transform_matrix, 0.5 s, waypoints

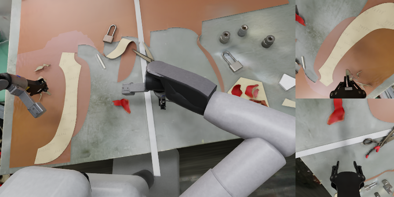R 385 -162 57, 9 -4 -100, 99 -9 9, 60. L 422 371 72, 21 -1 -98, -63 76 -15, 3. Camera 148 -206 852, 28 14 -95, 4 -99 -13
right matrix: 0.093 0.992 0.090 0.385 0.995 -0.090 -0.036 -0.162 -0.027 0.093 -0.995 0.057; gripper: 0.060
left matrix: -0.744 -0.635 0.210 0.422 -0.651 0.759 -0.012 0.371 -0.151 -0.145 -0.978 0.072; gripper: 0.003

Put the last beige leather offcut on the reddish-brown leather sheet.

right matrix: 0.274 0.961 0.025 0.380 0.962 -0.274 -0.010 -0.069 -0.003 0.027 -1.000 0.049
left matrix: -0.627 -0.733 0.262 0.411 -0.759 0.651 0.003 0.442 -0.172 -0.197 -0.965 0.071; gripper: 0.000
